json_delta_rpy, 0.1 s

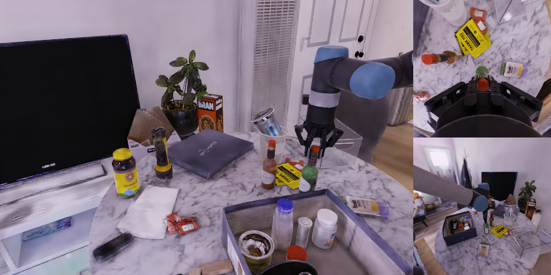R 555 -97 180, 0 0 -100, -82 -57 0, 25. Camera 265 604 582, 66 -60 -44, -69 -73 -3

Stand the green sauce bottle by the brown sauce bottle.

{"arm": {"position": {"x": -0.1, "y": 0.1, "z": -1.6}, "grip": 0.00}}
